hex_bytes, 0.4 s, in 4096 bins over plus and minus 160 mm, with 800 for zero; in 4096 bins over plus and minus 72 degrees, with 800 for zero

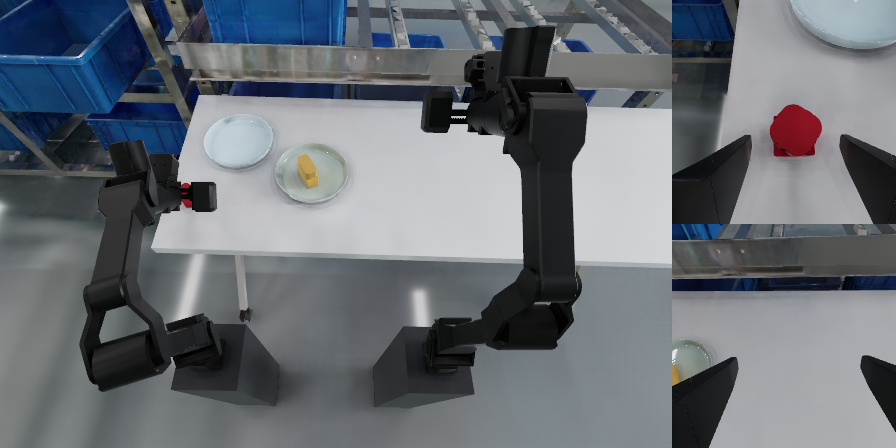R 237 439 484, -2 65 76, 100 1 2, 86. L -333 667 456, 1 79 62, 100 -1 -1, 62. Camera 718, 2 87 50, 100 -2 0

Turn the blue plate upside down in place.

8008008008008008000009909417C3799794B2A786
